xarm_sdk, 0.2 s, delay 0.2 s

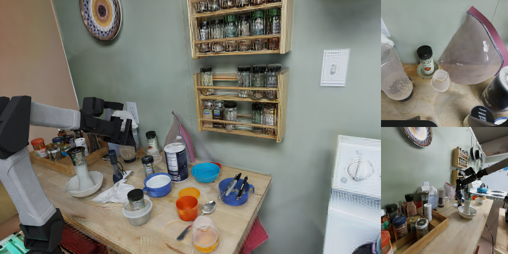R 412 112 169, 87 1 -50, 2 -100 1, 73. Camera -158 -602 548, 77 53 -36, 54 -84 -9
arm.set_servo_cartesian([411.8, 112.4, 169.1, 179.1, -60.1, 1.7])
arm.set_gripper_position(841)

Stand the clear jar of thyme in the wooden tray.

arm.set_servo_cartesian([382.5, 37.5, 146.3, 179.0, -60.5, 5.3])
arm.set_gripper_position(847)
